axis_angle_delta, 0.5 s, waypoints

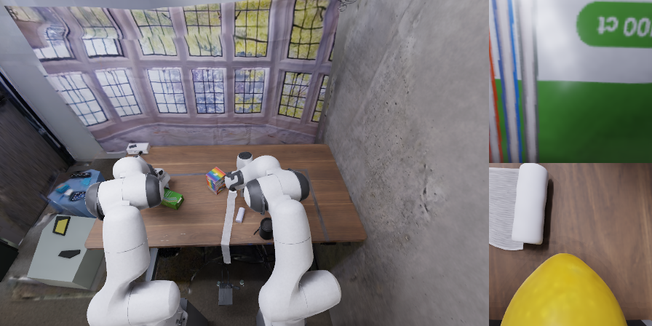R 631 -112 35, 0 0 -100, 99 -11 0, 57. L 587 366 51, -13 -31 -94, 92 -39 0, 76. Camera -127 -64 1117, 66 -4 -75, -5 -100 1

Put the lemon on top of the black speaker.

right position: -0.3 0.0 0.1; rotation: -0.29 0.90 0.32 0.1; gripper: 5.3
left position: -0.2 -0.1 2.0; rotation: -0.36 0.93 0.11 0.2; gripper: 7.8
